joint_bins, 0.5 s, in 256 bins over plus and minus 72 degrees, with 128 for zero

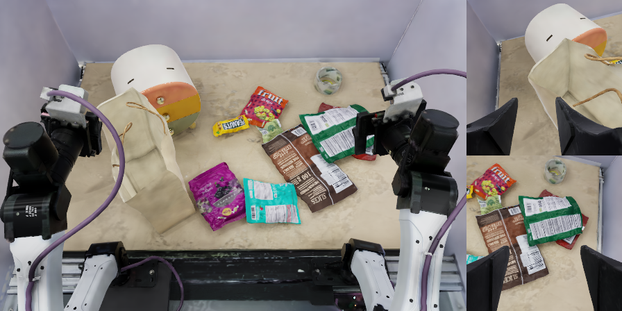R joints -13 44 64 -42 -17 -15, 256 -314 334, 92 9 -38, 16 -98 14, 82. L joints 4 39 65 -38 8 13, 245 309 375, 97 -6 -23, -11 -98 -19, 44. Camera -171 0 972, 48 0 -87, -1 -100 0

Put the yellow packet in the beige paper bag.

146 173 150 119 113 105 237 116 121 147 95 149 130 122
